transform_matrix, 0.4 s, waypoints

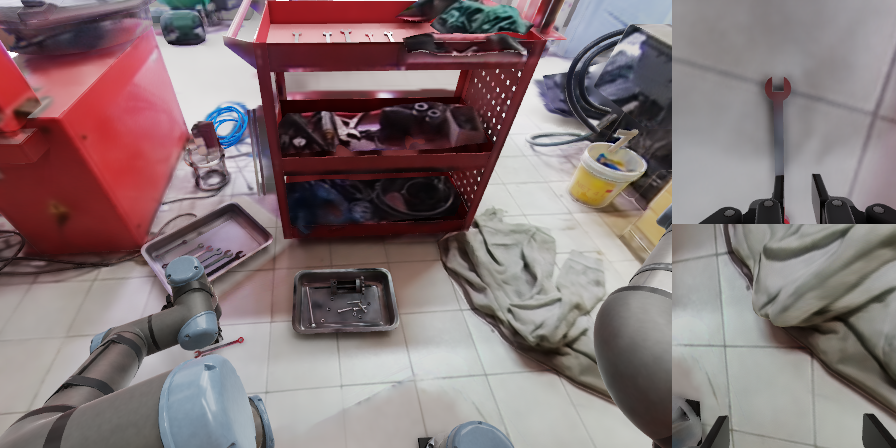R 223 -717 271, 0 38 -93, 0 -93 -38, 88. L 328 296 51, 0 0 -100, 95 32 0, 22. Camera -106 -15 959, 69 -3 -73, -3 -100 1
right matrix: 1.000 -0.004 0.002 0.223 -0.004 -0.925 0.379 -0.717 0.001 -0.379 -0.925 0.271; gripper: 0.088
left matrix: -0.320 0.947 -0.004 0.328 0.947 0.320 0.003 0.296 0.004 -0.003 -1.000 0.051; gripper: 0.022

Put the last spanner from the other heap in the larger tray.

right matrix: 1.000 -0.005 0.001 0.223 -0.005 -0.925 0.380 -0.717 -0.001 -0.380 -0.925 0.271
left matrix: -0.306 0.952 -0.005 0.315 0.952 0.307 0.002 0.290 0.004 -0.004 -1.000 0.044
